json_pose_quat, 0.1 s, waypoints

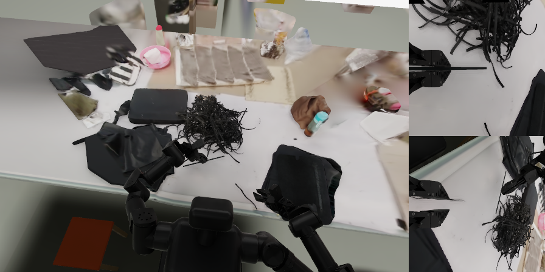R 335 -274 117, 50 50 -71, 71 -71 0, 22. L 547 47 50, 22 -52 -82, -92 -38 0, 7. Camera -130 16 1361, 55 4 -83, 11 -99 3
{"right": {"position": [0.335, -0.274, 0.117], "rotation": [0.147, -0.854, -0.353, -0.354], "gripper": 0.022}, "left": {"position": [0.547, 0.047, 0.050], "rotation": [0.164, 0.793, -0.531, 0.249], "gripper": 0.007}}

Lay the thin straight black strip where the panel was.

{"right": {"position": [0.335, -0.275, 0.116], "rotation": [0.146, -0.854, -0.354, -0.352]}, "left": {"position": [0.467, 0.000, 0.048], "rotation": [0.184, 0.745, -0.597, 0.234], "gripper": 0.000}}
